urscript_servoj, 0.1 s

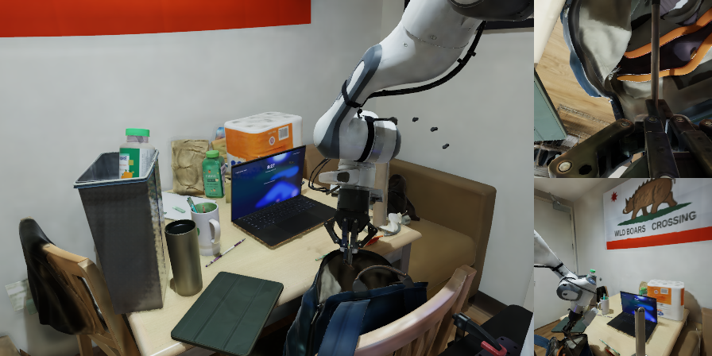R joints 3 14 -11 -134 25 125 -152, 424 6 128, -28 36 -89, -83 -56 3, 7. Camera -93 531 621, 80 -48 -36, -53 -85 -4
servoj([0.0520, 0.2519, -0.1940, -2.3335, 0.4416, 2.1802, -2.6534])
rq_move(236)

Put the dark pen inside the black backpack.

servoj([0.0235, 0.3391, -0.1793, -2.3343, 0.5137, 2.2652, -2.7400])
rq_move(255)
